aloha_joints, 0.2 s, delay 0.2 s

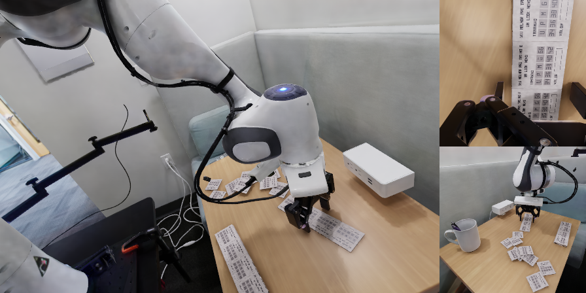R joints 22 51 -21 -112 45 158 39, 561 -31 7, 0 1 -100, 96 27 0, 75. Camera 379 -370 503, 11 87 -49, 87 -32 -37
[0.376, 0.886, -0.368, -1.963, 0.783, 2.758, 0.672, 0.85]

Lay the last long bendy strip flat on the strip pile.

[0.379, 0.873, -0.370, -1.975, 0.783, 2.760, 0.671, 0.44]
